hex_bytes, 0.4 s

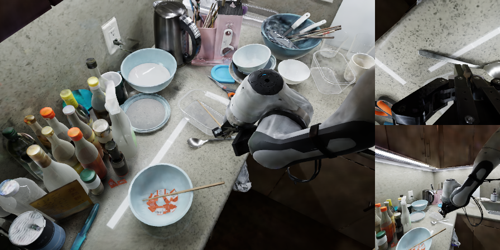R 129 718 461, -9 97 22, -91 1 -41, 5. Camera 790, 0 82 57, 100 0 0

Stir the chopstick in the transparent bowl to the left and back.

7F98067F9800800800FF4
